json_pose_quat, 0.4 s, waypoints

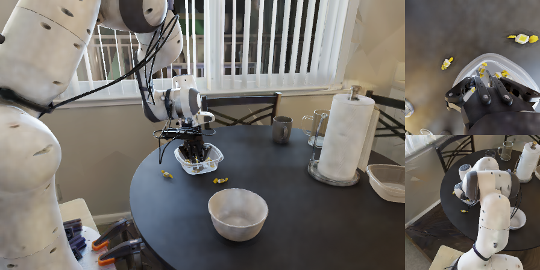R 539 265 20, 8 -16 -98, -43 89 -17, 24. Camera 46 -503 541, 51 76 -39, 83 -56 0
{"arm": {"position": [0.539, 0.265, 0.020], "rotation": [0.020, -0.222, 0.971, -0.085], "gripper": 0.024}}

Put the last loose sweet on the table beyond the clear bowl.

{"arm": {"position": [0.535, 0.263, 0.020], "rotation": [0.019, -0.224, 0.971, -0.085]}}
